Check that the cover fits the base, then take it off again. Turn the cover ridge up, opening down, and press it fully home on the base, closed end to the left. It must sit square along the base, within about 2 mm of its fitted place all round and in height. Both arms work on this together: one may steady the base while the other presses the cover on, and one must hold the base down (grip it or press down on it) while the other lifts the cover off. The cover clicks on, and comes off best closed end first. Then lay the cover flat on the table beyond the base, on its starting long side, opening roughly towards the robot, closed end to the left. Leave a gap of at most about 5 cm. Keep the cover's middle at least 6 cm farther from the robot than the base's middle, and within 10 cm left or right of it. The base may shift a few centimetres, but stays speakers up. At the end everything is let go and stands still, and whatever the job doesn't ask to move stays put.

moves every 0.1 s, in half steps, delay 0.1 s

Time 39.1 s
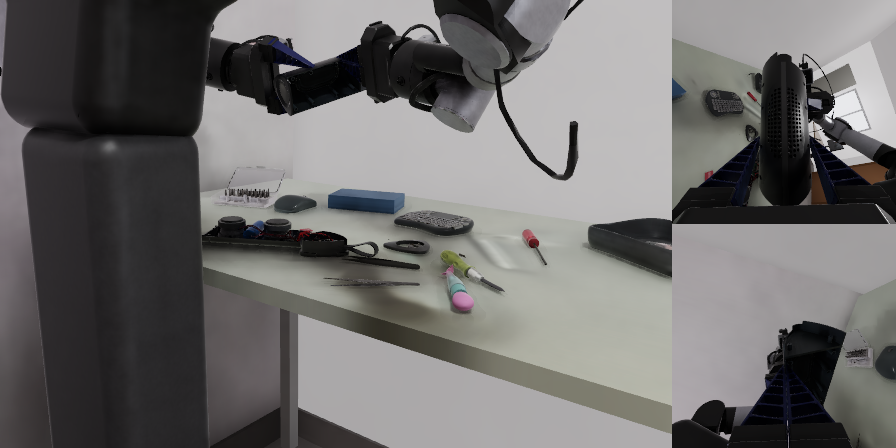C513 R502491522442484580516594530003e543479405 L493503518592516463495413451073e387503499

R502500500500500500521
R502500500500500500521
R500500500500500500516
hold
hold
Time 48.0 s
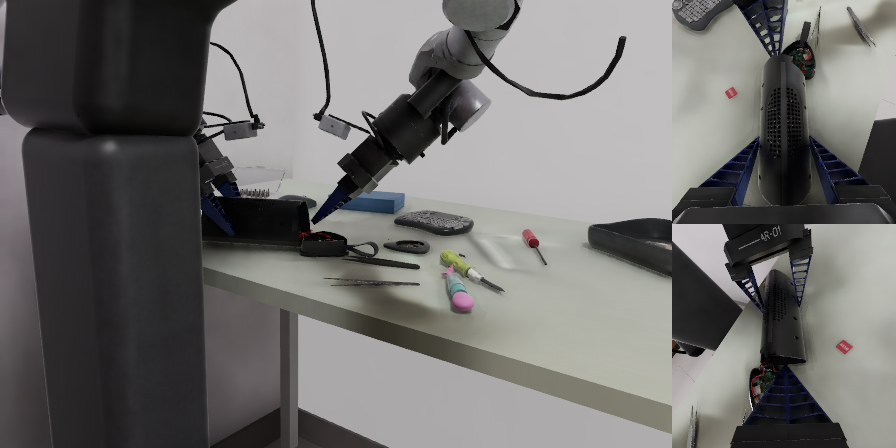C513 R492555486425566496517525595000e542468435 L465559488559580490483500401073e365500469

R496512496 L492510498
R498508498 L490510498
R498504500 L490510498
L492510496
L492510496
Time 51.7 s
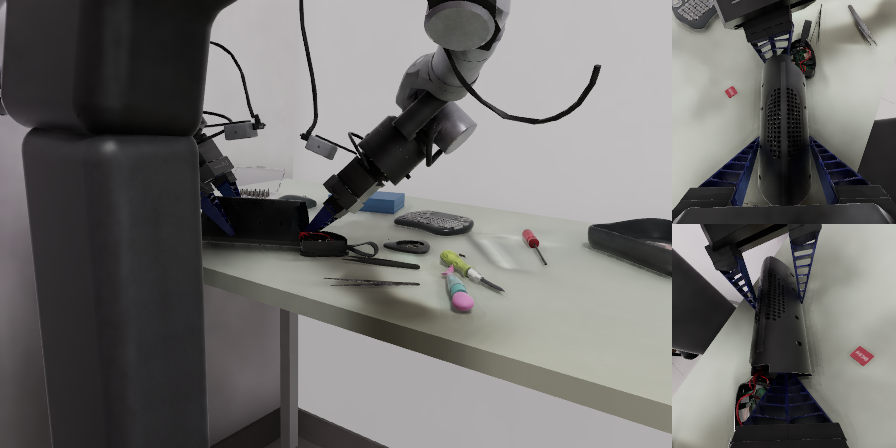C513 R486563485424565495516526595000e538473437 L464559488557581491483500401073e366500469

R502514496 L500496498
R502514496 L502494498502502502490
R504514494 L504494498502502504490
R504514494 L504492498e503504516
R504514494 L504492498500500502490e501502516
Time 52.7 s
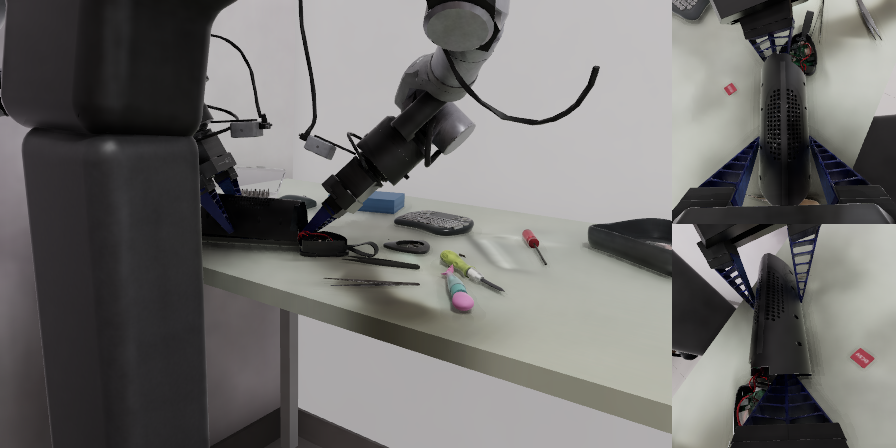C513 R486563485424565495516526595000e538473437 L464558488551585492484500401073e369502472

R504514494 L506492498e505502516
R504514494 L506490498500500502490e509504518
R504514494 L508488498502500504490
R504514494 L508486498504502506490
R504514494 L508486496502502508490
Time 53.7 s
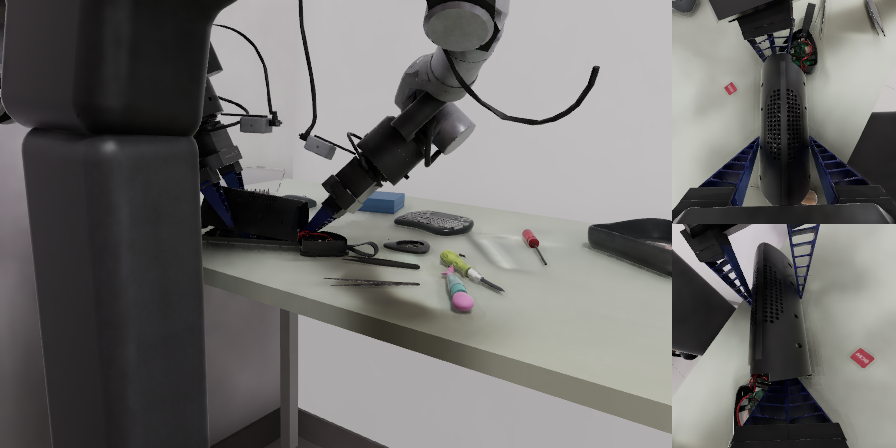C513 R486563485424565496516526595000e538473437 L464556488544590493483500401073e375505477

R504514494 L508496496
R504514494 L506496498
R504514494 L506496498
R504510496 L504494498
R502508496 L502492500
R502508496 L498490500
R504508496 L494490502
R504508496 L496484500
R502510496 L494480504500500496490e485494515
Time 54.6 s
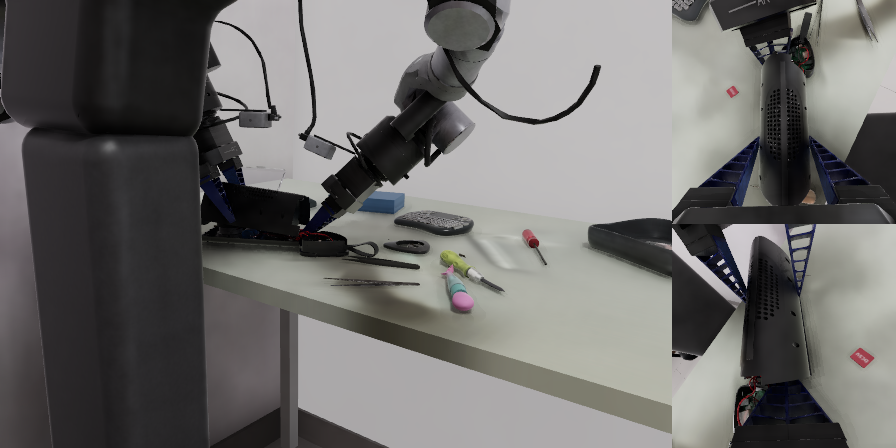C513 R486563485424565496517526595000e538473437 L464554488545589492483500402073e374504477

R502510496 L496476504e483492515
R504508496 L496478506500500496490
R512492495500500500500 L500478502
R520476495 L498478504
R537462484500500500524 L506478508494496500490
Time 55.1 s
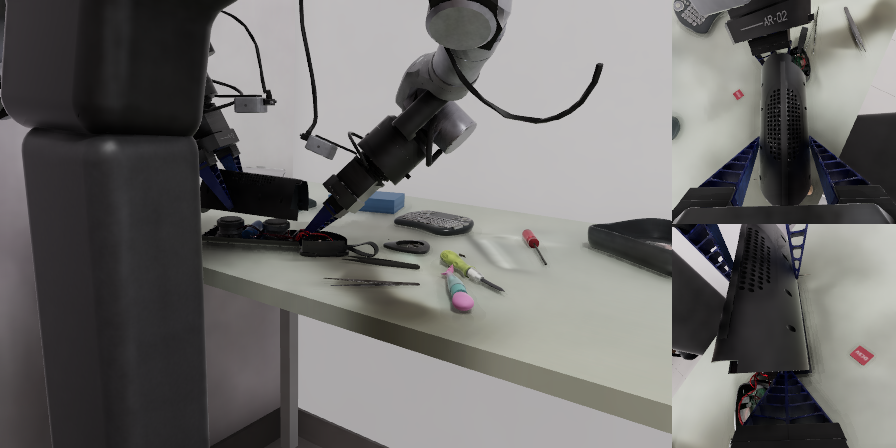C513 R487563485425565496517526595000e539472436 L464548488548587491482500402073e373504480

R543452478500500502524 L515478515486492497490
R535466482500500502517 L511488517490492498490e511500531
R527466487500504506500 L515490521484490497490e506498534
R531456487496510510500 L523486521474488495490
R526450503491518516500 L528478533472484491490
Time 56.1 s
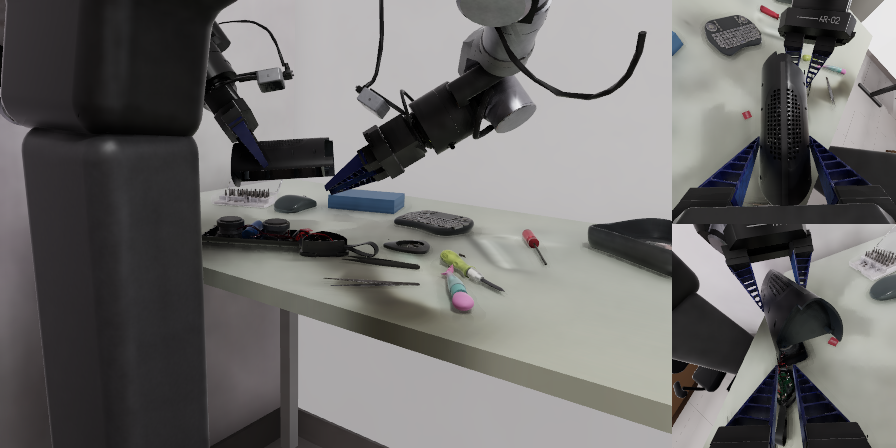C513 R498541486412547509532542585023e546467428 L476536496563572469498462408073e380504490

R504448532489526523500e504492500 L528464533473484489490
R508450532487524523500 L526460533473486487490
R508446534487524525500 L526458535473486487490
R510446535489526525500 L526456533473486487490
R510446533489524525500 L526454535473486485490e505496518
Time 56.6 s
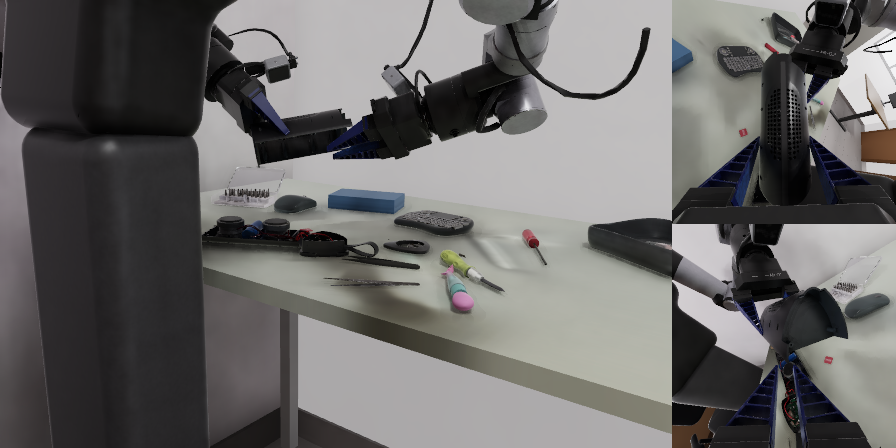C513 R499527495408529527539559570023e546466427 L484526503574554461502440420073e385505493

R512446533487524525500 L524454535475486485490e501494518
R514444533489524527500 L518456539475486485490
R517444531489524527500 L518450539475486483490
R517444531489522527500 L516448541475486483490
R519442531489522527500 L516446541475486483490
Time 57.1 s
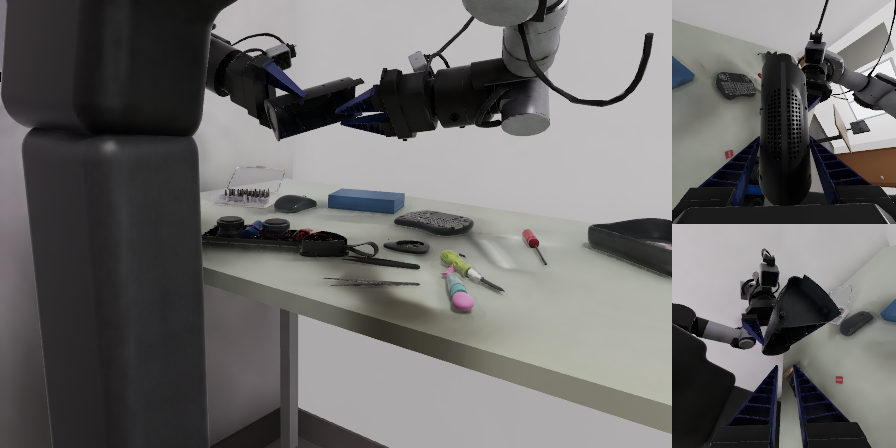C513 R502513503411511545536576554023e547467423 L490513511586532460500422437073e388505496

R521442531489522527500 L514454537477488485490e501496514
R523442529489522527500 L514458533479490485490e497494516
R519450523491518526500 L505480518488494493490
R513462517493514520500 L500496508
R509472512495510514500 L498500504
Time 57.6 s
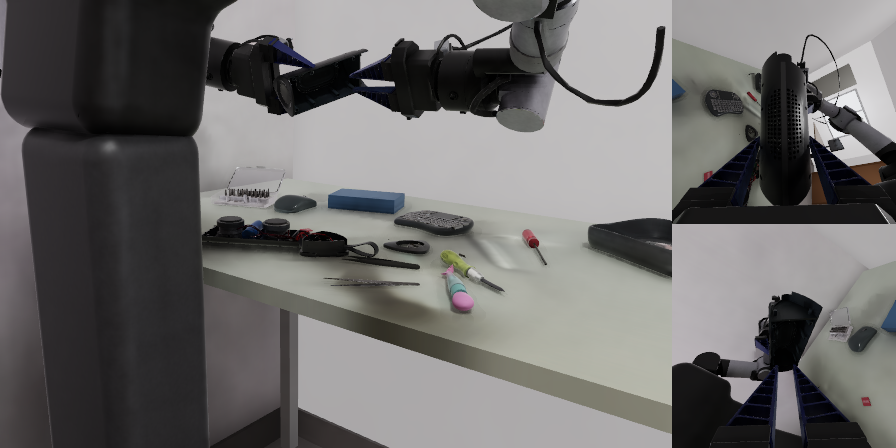C513 R508500511420496561526588539023e549466418 L493503518592516463495413450073e389504498

R509474510497508512500
R506484506498504508500 Le485494511
R504486504498504506500 Le483492513
R504484504498504506500 L498504498
R504484504500504506500
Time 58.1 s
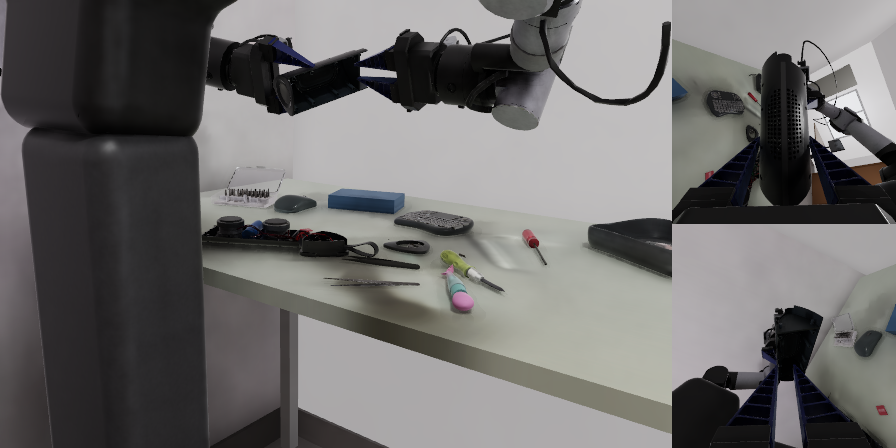C513 R510496513425492565521592535023e549466416 L493503518592516464495413450073e387504499

R506486506500504506500
R506486506498504506500
R506484506498504506500
R502488502
R500494500
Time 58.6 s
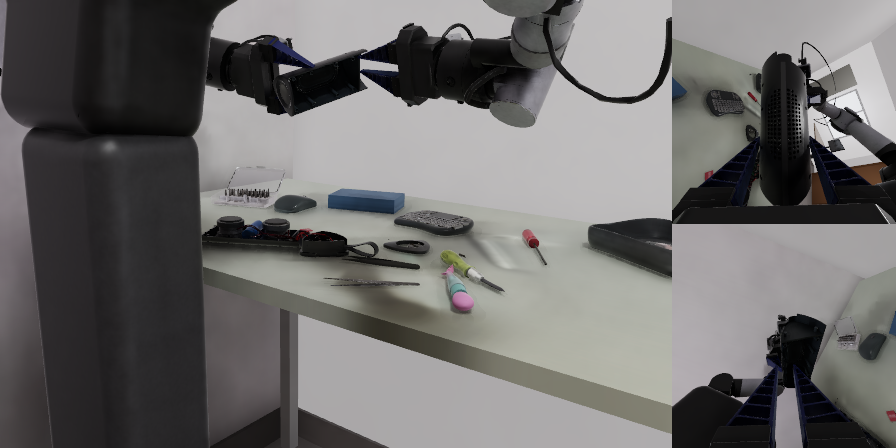C513 R511493514428490568517593532023e549465415 L493503518592516464495413450073e387503499

hold
hold
hold
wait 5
R483496515
R467494528
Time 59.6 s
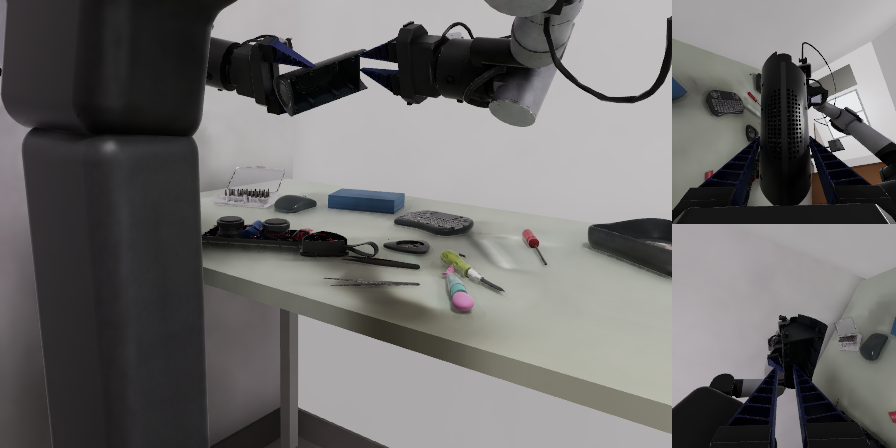C513 R511493515428490569517593532023e549465415 L493503518592516464495413450073e387503499

R458490532
R462492532
R471494525
R477494519
R490498509500500500476
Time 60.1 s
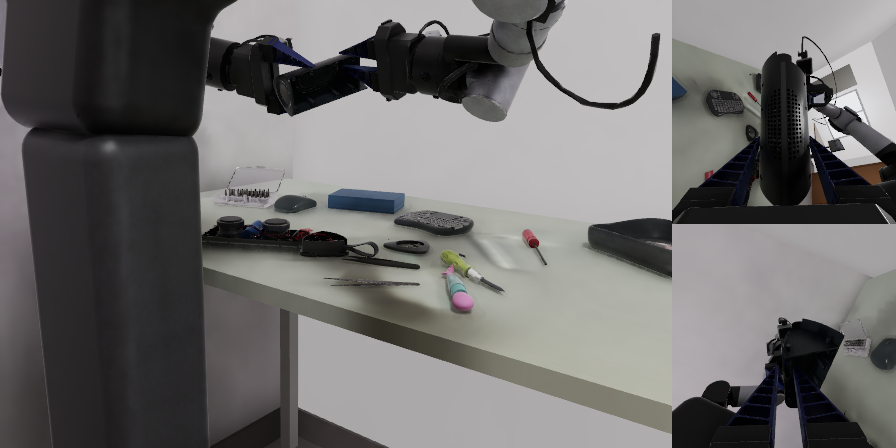C513 R503491522428489569517593532023e549466418 L493503518592516464495413450073e387503499

R494498504500500500476
R498500500500500500489
hold
hold
hold
L500500500500502500523
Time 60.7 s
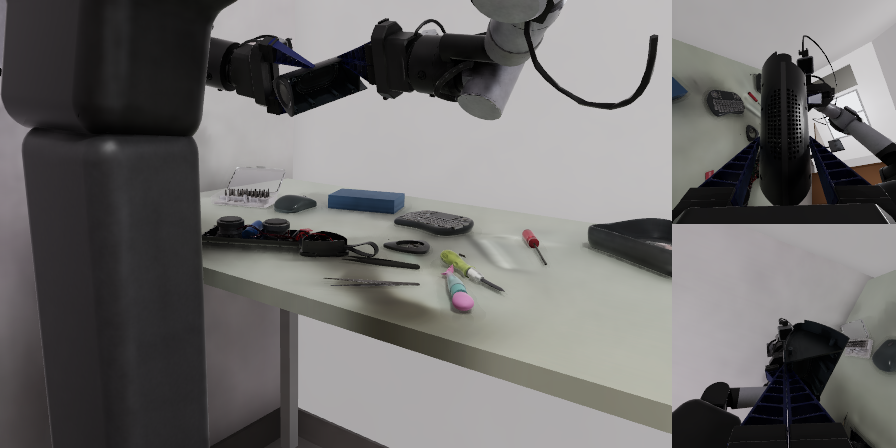C513 R502491523428489569517593532003e548466419 L493503518592516464496413450073e387503499

L500500500500502500523
L500500500500500500520
hold
hold
hold
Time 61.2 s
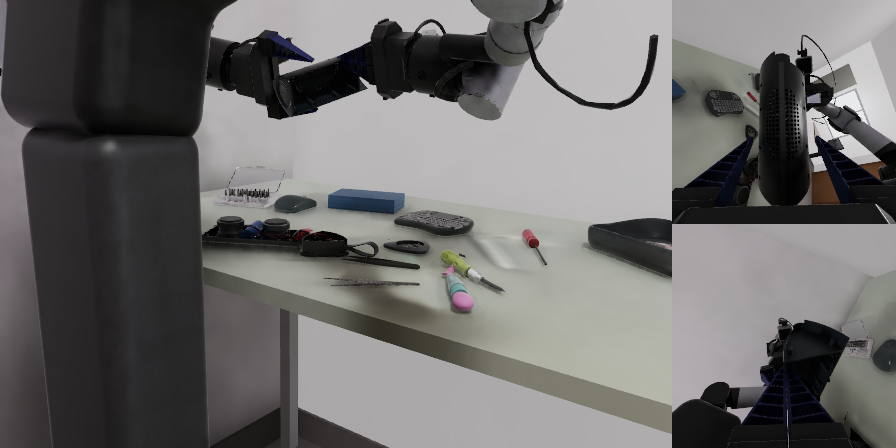C513 R502491523428489569517593532003e548466419 L493503518592516463495413450095e387503499

hold
R520504493 L488498505500500500508
R543508484 L475494511500500500508
R555516481494504500497 L471484513500500500505
R555522479492508502497 L473474511
R529530483484512503497 L482460507
R505538488478518503497 L490454506
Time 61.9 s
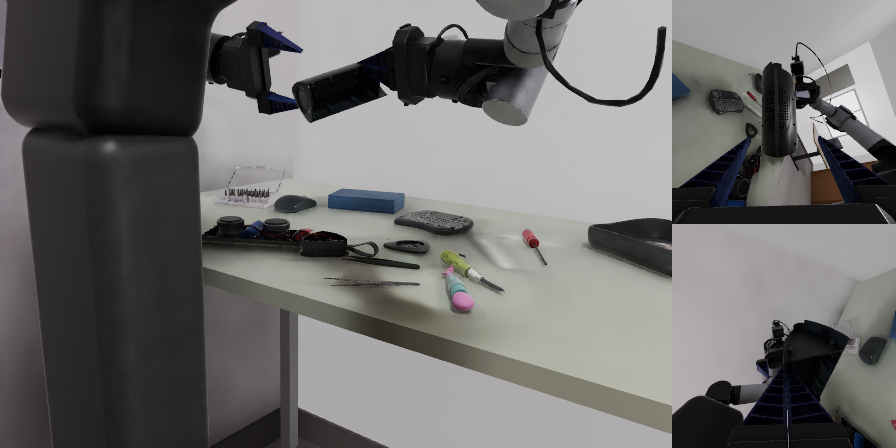C513 R511494519431492571517594528003e549466416 L488499520592516463495413451102e384502501

R478536491474520505497 L496456502
R466540492472520507497 L498460502
R462540494472520507497 L498476500
R464540496472520507497 L500492500
R464538494472520507497 L500498500
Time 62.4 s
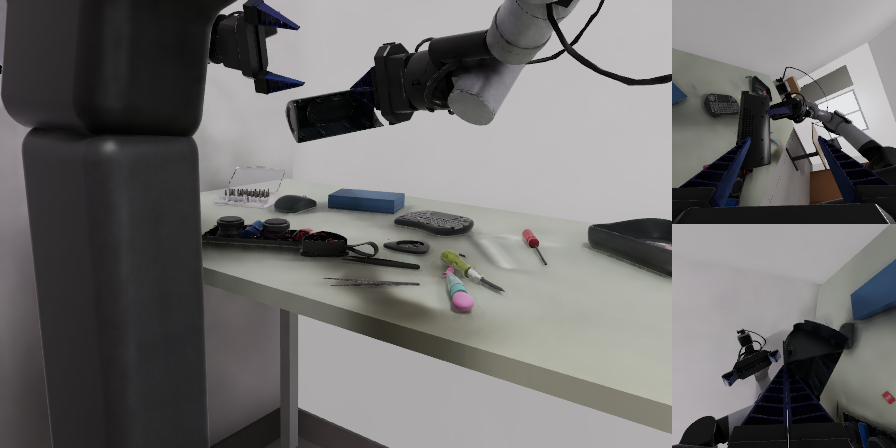C513 R507506518446509584517599501003e551464405 L487491521592516463495413450102e383500504

R464538494472522507497
R464538496472522507497
R462536496472522507497
R464536496472522507497
R464536496472520507497
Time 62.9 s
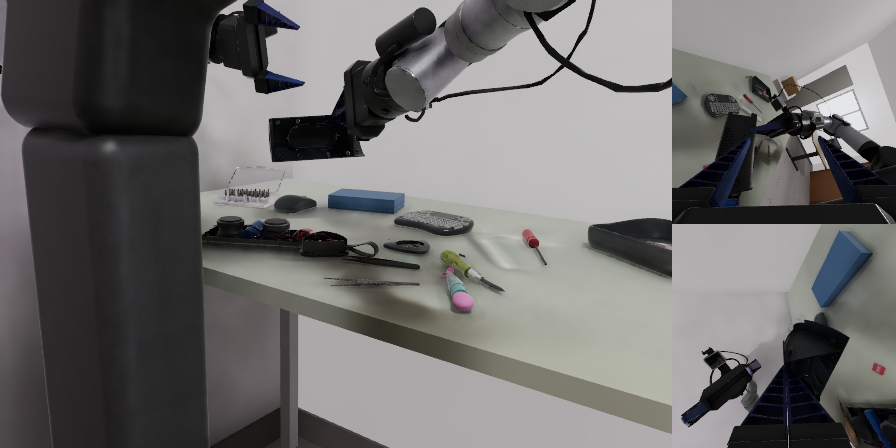C513 R500517517464531588509595471003e548467399 L487491521592516463495413450102e383500504

R464536498472520507497
R464534498474522505497
R466534498474522505497
R466534498472522507497
R468536500472522507497
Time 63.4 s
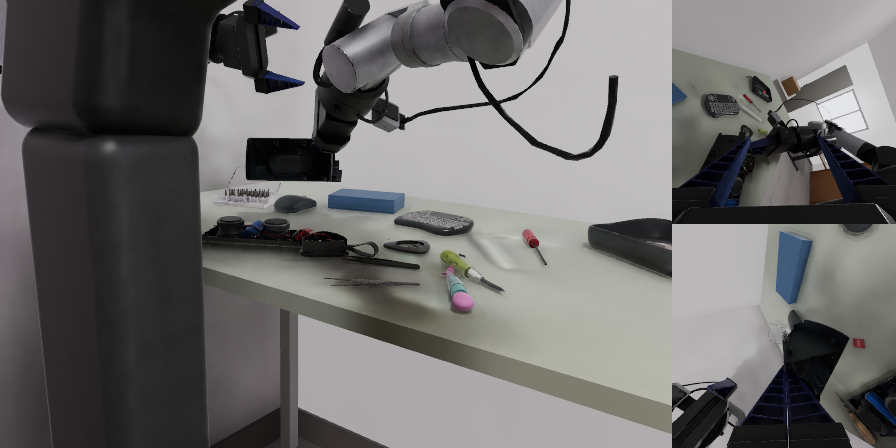C513 R491529516479553582497584446003e541480401 L487491521592516463495413450102e383500504

R466536498474522507497
R468538498474522505497
R468540498474522505497
R478544499482516503497
R490542502488508501497
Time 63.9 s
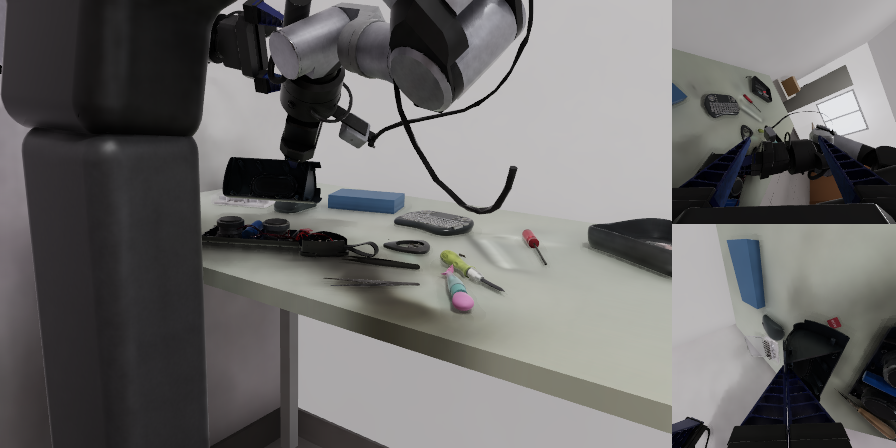C513 R483539516491570571481568430003e532491411 L487491521592516463495413450102e383500504

R496538498490506502497
R498530500
R500526500
R502524498
R500518498
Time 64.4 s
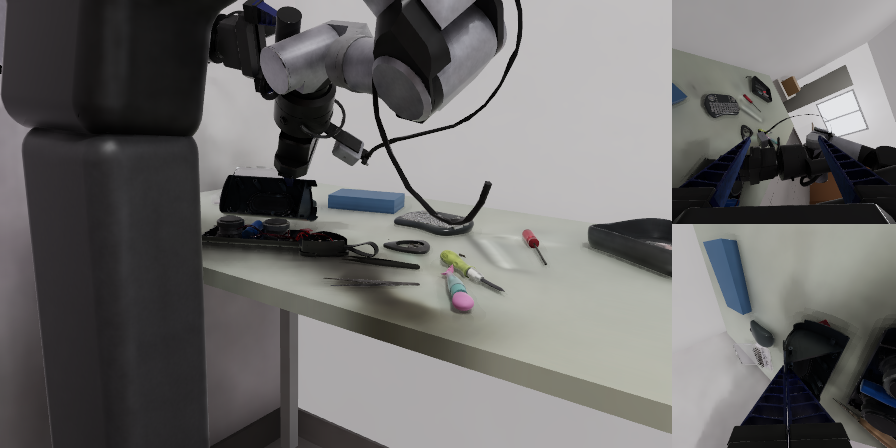C513 R482547516493574567478564427003e528493413 L487491521592516463495413450102e383500504

R500516500
R500510500
R500510500
R500512500
R500516498
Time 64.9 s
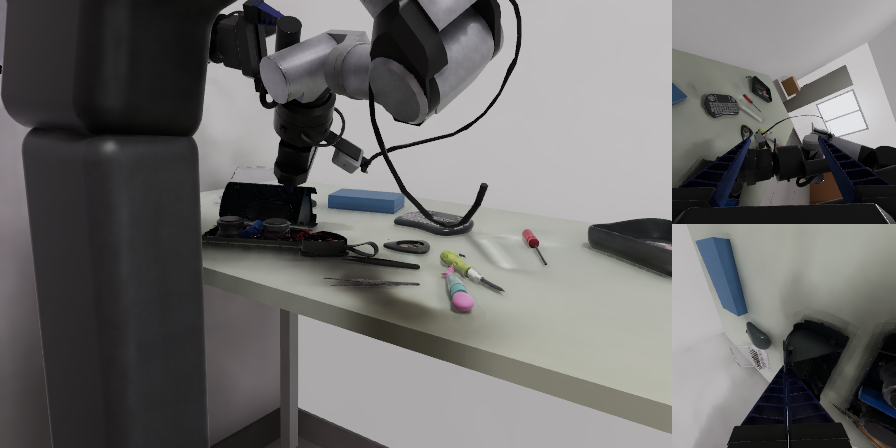C513 R482550516493574567478564427003e527494413 L487491521592516463495413450102e383500504

R500510498
R502506498
R502506498
R502506498
R502506498
R502506498
R502504498
R502504496
R502504498500500500523
R500504498500500500523
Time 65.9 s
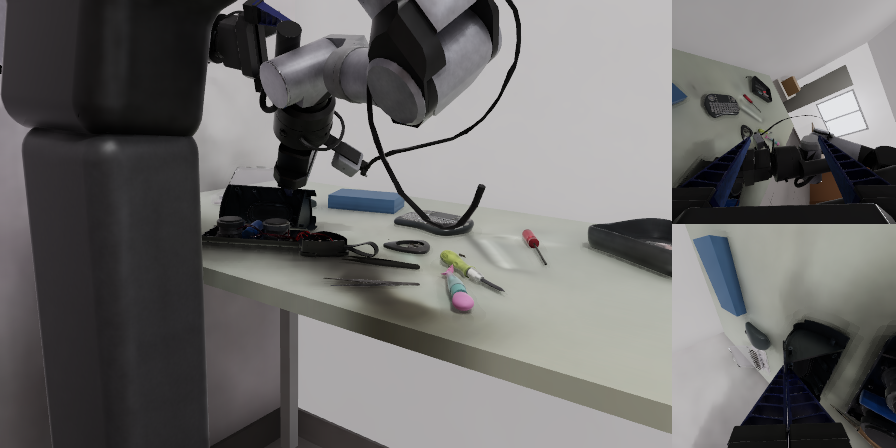C513 R482551516493573568478565427006e527495412 L487491521592516463495413450102e383500504

R500502498500500500517
hold
hold
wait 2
R500484490
R501472478
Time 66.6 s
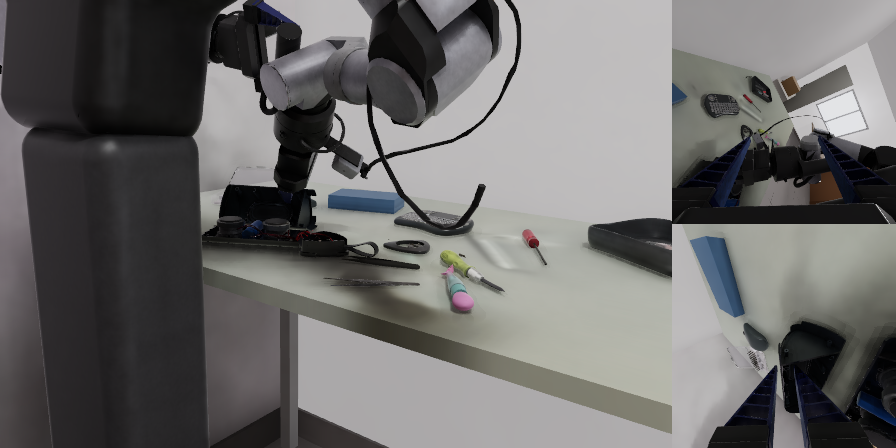C513 R482551515493574567478565427025e527494412 L487491521592516463495413450102e383500504

R504452468500502500534
R504436464500502500534
R499432470500500500521
R499436476
R500460490
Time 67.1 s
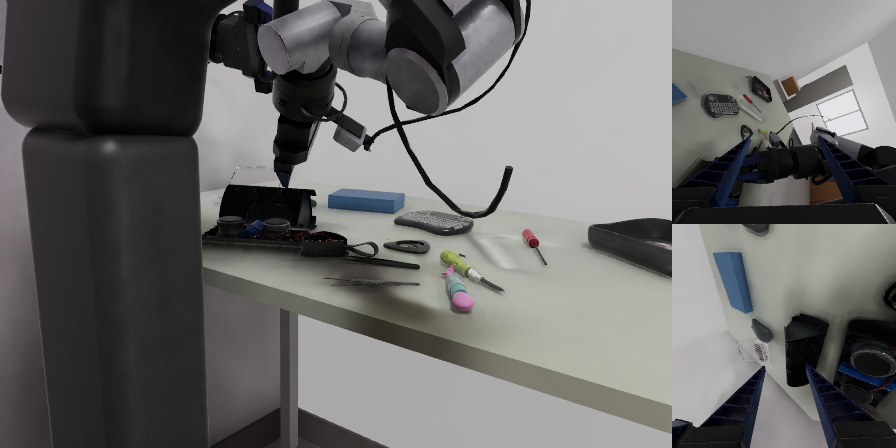C513 R483538507494574566478564426059e531491408 L487491521592516463495413450102e383500504

R502484500
hold
hold
hold
hold
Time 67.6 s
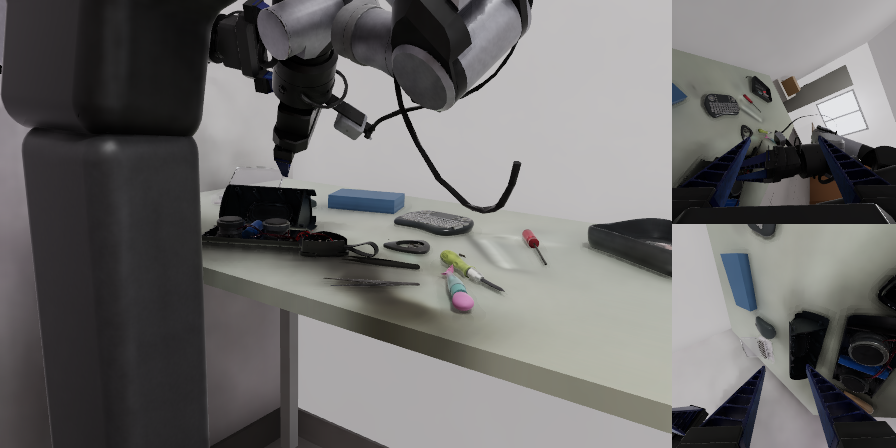C513 R483535506494574567478564427059e532490407 L487491521592516463495413450102e383500504

hold
hold
hold
hold
hold
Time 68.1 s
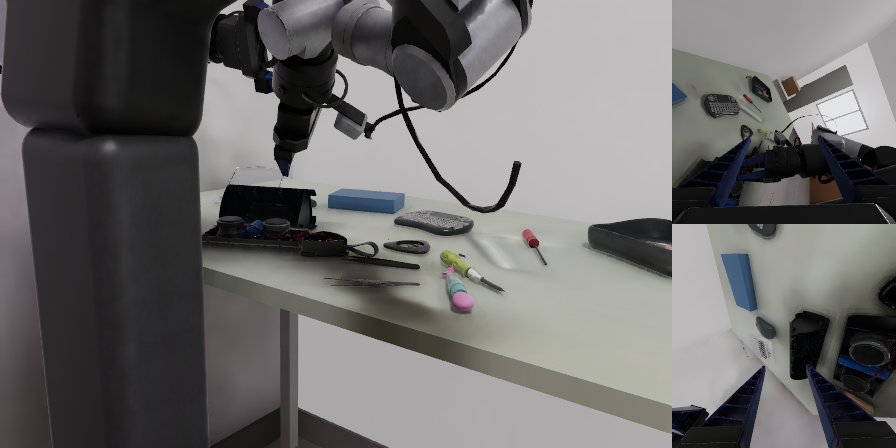C513 R483535507494574567478564427059e532490408 L487491521592516463495413450102e383500504

hold
hold
hold
hold
hold
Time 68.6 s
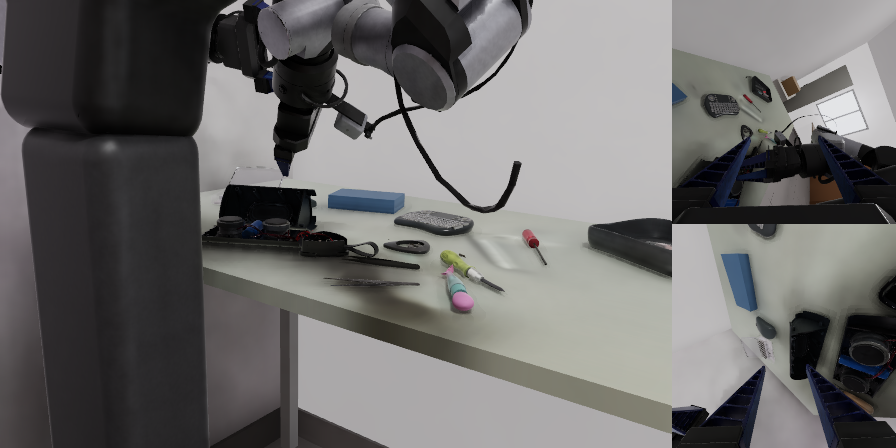C513 R483535507494574567478564427059e532490408 L487491521592516463495413450102e383500504

done
